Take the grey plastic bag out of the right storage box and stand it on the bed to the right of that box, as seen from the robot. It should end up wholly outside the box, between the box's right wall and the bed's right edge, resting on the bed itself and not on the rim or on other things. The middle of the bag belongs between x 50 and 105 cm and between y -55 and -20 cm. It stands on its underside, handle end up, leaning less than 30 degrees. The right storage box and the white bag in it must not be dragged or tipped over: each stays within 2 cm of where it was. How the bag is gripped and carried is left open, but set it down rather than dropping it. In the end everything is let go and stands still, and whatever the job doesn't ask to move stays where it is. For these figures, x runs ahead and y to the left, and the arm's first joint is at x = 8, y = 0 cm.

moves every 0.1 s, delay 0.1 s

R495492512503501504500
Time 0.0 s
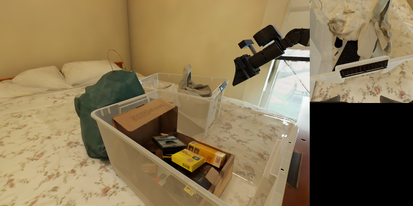C525 R598555420450566556574499567073

R490485523506503507500
R488481533508504508500
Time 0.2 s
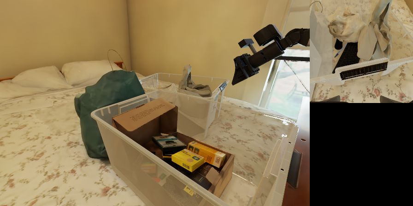C525 R596551423448561560575499566073

R487486536507504508500
R491498527503503504500
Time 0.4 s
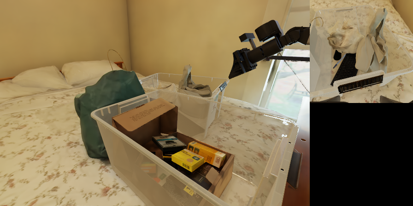C525 R594547428446555564576499565073

R490502527503503504500
R487499532505503505500
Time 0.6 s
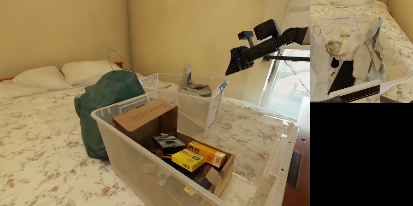C525 R592546432445550567577499564073

R489500531504503505500
R489505533503503504500
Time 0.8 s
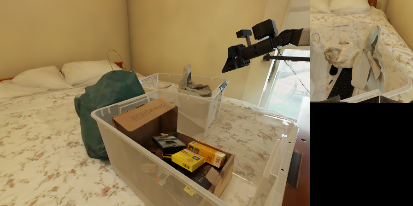C525 R590543438444544570578499563073

R487507537504503504500
R486508538504503504500
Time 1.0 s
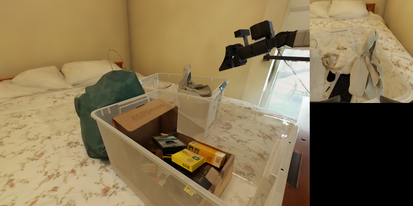C525 R587542445443537574579499561073

R487512538503503504500
R486514540503503504500
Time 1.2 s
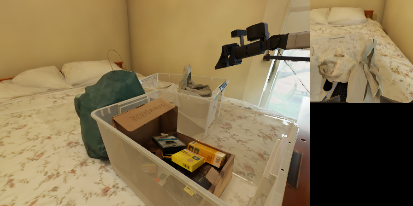C525 R585542449443533575580498560073

R488514536502503503500
R487517536502502503500
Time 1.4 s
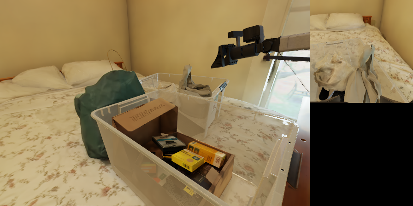C525 R582542457444527578581498559073

R487517539503503503500
R490516533501502503500
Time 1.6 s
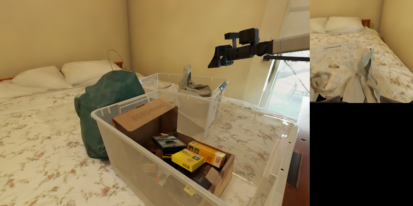C525 R579542463443522580581498558073

R490521533500502502500
R488521535501503502500
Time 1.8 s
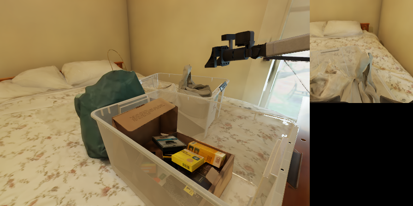C525 R577544468444519581582498557073

R490519529
R492523526499502501500
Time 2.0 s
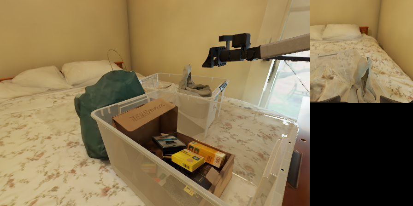C525 R575545473444516581582498557073

R494521525500502501500
R494520526500502502500
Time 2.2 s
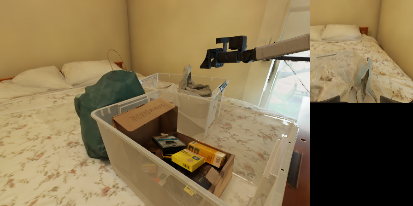C525 R573546476444514582582498557073

R496522520
R497522517497502500500
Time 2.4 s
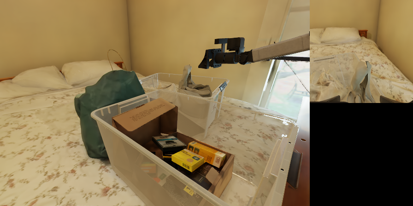C525 R572547479445512582583498556073

R497520516
R497518516
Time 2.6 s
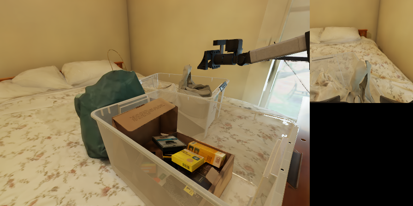C525 R571548481445512582583498556073

R498519515498502500500
R499520515
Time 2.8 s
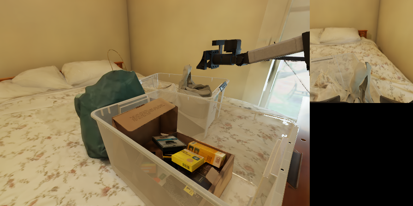C525 R571548482445511582583498556073

R500521514498502500500
R500521515
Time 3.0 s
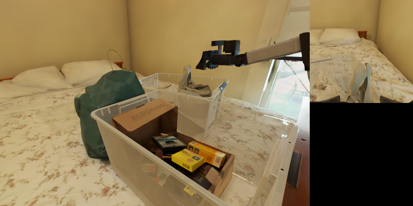C525 R570548483445510583583498556073

R501520512497502500500
R501519510497502499500
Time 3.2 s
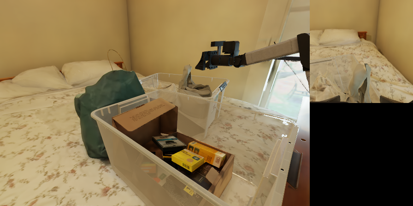C525 R570549484445510583583498556073

R502517508497501499500
R502517507497501500500
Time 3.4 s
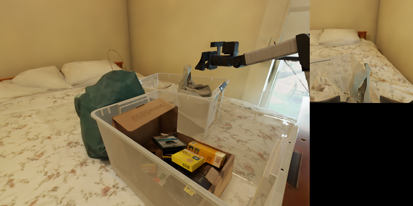C525 R570549485445510583583498556073

R502517507497501499500
R502518507496501499500
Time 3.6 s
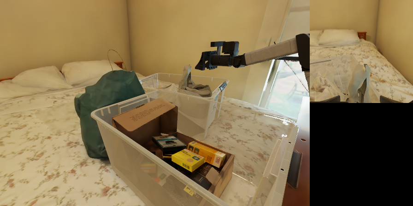C525 R570549485445509583583498555073

R501517505496501499500
R501512503
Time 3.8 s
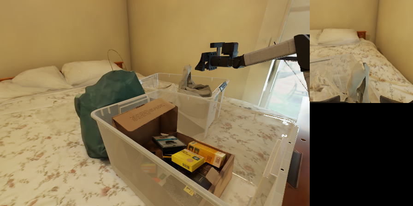C525 R570552486446511583584499555073

R500505500
hold
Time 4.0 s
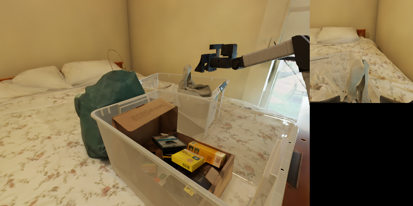C525 R570553487446512583584499555073

hold
hold
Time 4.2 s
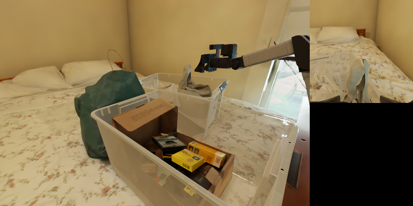C525 R570554486446512583584500555073

hold
hold
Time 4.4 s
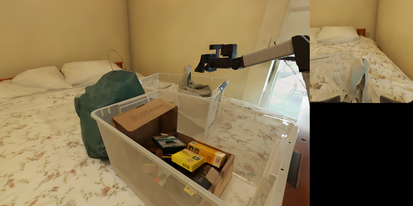C525 R570554486446513583584500555073

R493502509
R485505519
R480509527
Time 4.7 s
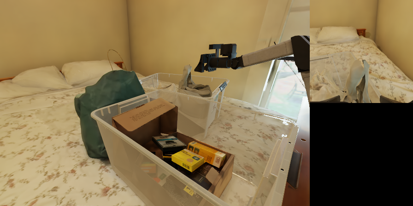C525 R568552489446511583584500555073

R478515528
R478514528
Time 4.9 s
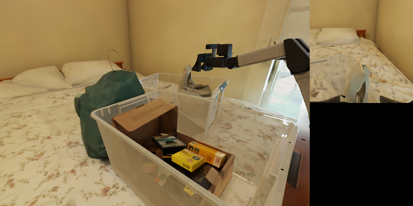C525 R565555495446512583584500555073

R480510525
R484504518
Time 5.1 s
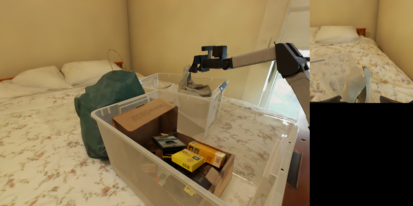C525 R562557500446513583584500555073

R486502514
R488501512
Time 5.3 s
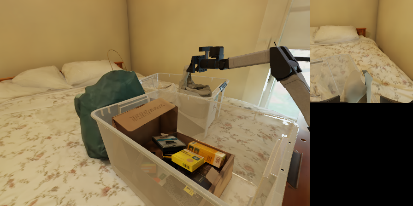C525 R560557503446513583584500555073

R489503511
R490506509
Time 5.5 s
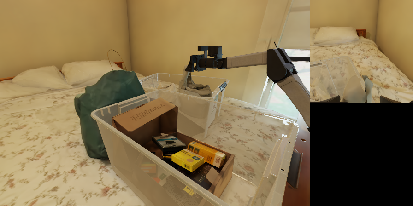C525 R559556504446512583584500555073

R491508508
R492508507
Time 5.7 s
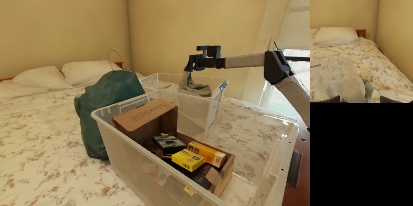C525 R558556506446512583584500555073

R492507506
R492506506
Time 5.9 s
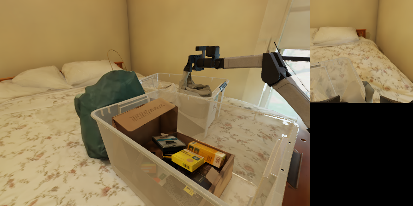C525 R557557508446512583584500555073

R493506506
R494506503500500500460
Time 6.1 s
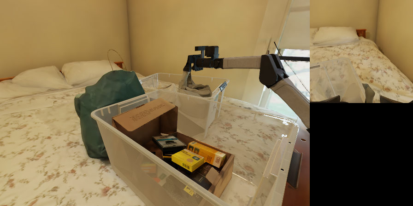C525 R556557509446512583584500555073

R496507501500500500460
R496507500499500499460
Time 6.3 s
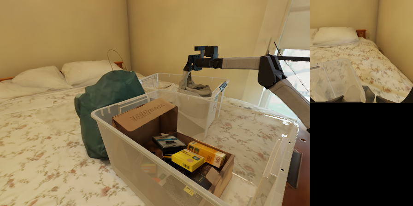C525 R556557509446512583584500555038

R496507499499500499462
R496506499500500499483
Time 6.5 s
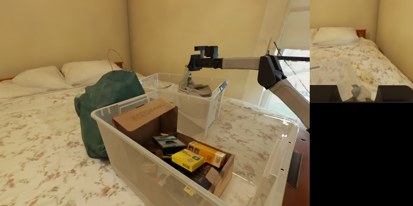C525 R556557509446512583584500555011

R497507499500500499489
R498507500500500499489
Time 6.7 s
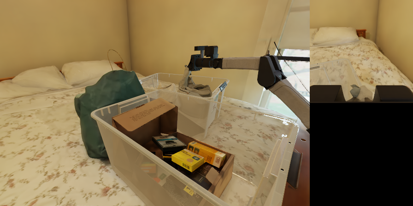C525 R556557509446512583584500555011

R499507501499500499489
R499507501
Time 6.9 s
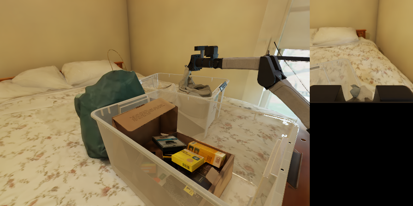C525 R556557509446512583584500554011

R499505500
hold
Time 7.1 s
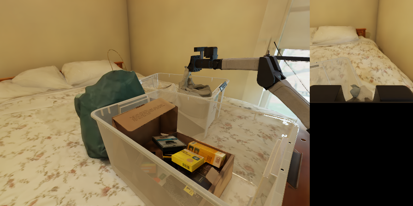C525 R556559510446513583584500554011

R500496499
R500496499
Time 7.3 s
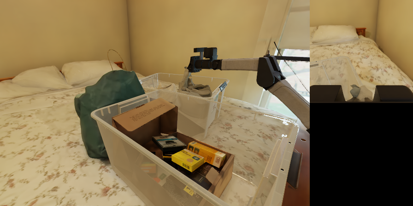C525 R556560510446514583584500554011

R500496499
R500496499
R500496499
R500496499
R500496499
R500496499
R500496499
R500496499
R500496499
R500496499
R500496499
R500497499
R500496499
R500496500
R500497499
R500496500
R500496500
R500496500
R500496500
R500497500
R503489496
R506481493
R509471489502500501490
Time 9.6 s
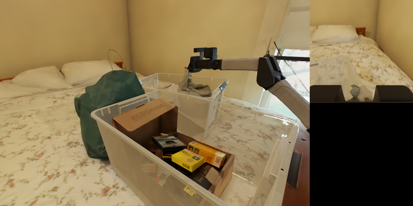C525 R556559509446514583584500554011

R512463486
R514460485502500502490
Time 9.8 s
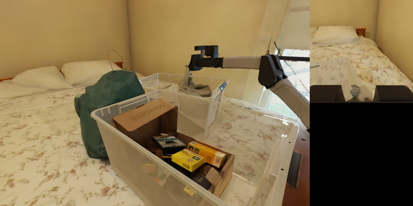C525 R557556508446514583584500554011

R514452485504501502490
R515435484507501504490
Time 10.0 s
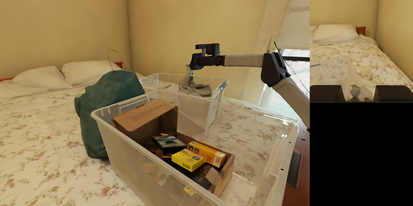C525 R558555506446517583584500554011

R517420483510501506490
R515428486510501506490
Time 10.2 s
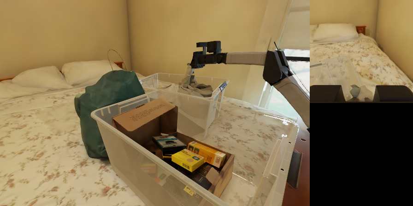C525 R559550504446517583584500554011

R515418485513501508490
R513430488512501508490
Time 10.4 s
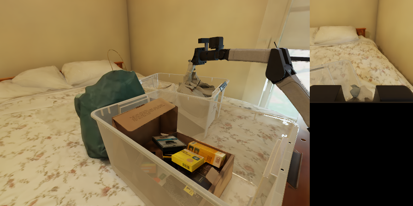C525 R560545503446514583584500554011

R515419486514501509490
R514426487513501508490
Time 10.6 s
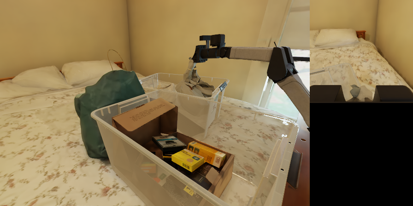C525 R560542502446513583584500554011

R514410486518501512490
R513415487517501511490
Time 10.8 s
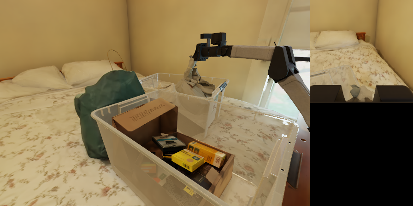C525 R561539502446510583584500554011

R512422487516501510490
R512430488513501509490
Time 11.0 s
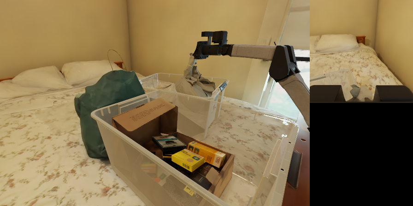C525 R561535502446507584584500554011

R513414487519501512490
R513417488518501512490
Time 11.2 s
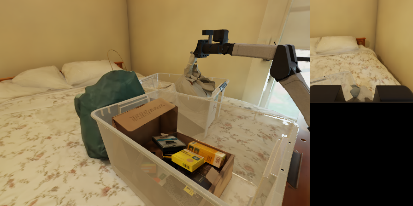C525 R561533502446505584584500554011

R513421487517501511490
R516410483520501513490
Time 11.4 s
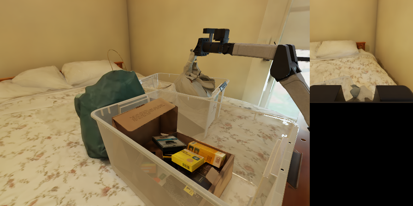C525 R561530502446501584584499554011

R515414484519501512490
R516421484516501511490
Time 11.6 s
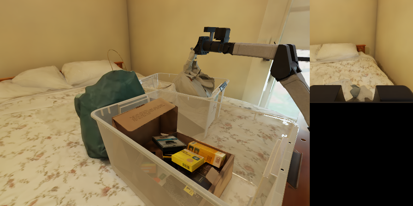C525 R561525502446494584584499554011

R518411482520501513490
R517416483519501512490
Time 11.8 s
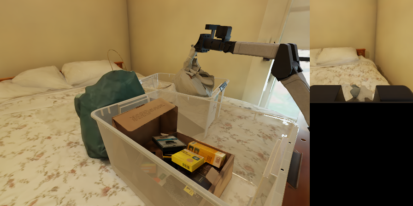C525 R561523502446492584584499554011

R517422483517501511490
R519414480520501513490
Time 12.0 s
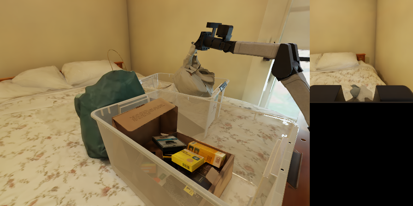C525 R561519502446487583584499554011

R519416481519501512490
R519422481517501511490
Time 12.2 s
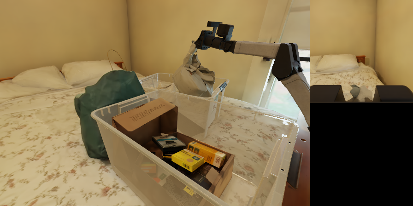C525 R561516502446483583584499554011

R521415479520501513490
R520417479520501512490
